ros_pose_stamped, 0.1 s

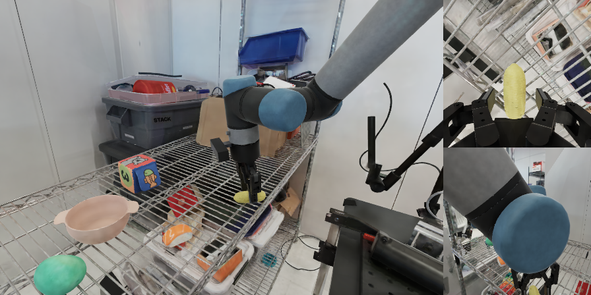R 572 -152 29, -12 -13 -98, 75 -67 0, 56. Camera 350 332 358, 51 -78 -36, -83 -56 4
pose: {position: {x: 0.5718, y: -0.1517, z: 0.0286}, orientation: {x: 0.909, y: 0.406, z: -0.080, w: 0.036}}
gripper: {position: 0.0558}

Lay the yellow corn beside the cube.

pose: {position: {x: 0.5709, y: -0.1507, z: 0.0264}, orientation: {x: 0.909, y: 0.408, z: -0.081, w: 0.034}}
